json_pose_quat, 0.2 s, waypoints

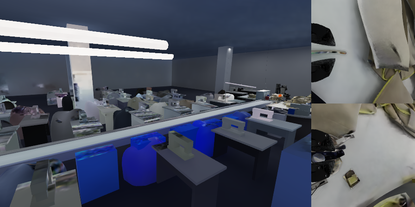R 589 -430 108, 32 -55 -77, -95 -22 -24, 20. L 242 267 38, 69 -25 -68, -34 -94 0, 26. Camera 5517 -7418 1355, -95 23 -21, 23 97 0
{"right": {"position": [0.589, -0.430, 0.108], "rotation": [0.110, 0.712, -0.615, 0.322], "gripper": 0.020}, "left": {"position": [0.242, 0.267, 0.038], "rotation": [0.070, 0.902, -0.159, 0.396], "gripper": 0.026}}

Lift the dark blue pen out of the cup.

{"right": {"position": [0.592, -0.431, 0.107], "rotation": [0.109, 0.711, -0.615, 0.323], "gripper": 0.019}, "left": {"position": [0.242, 0.267, 0.045], "rotation": [0.067, 0.904, -0.157, 0.392], "gripper": 0.041}}
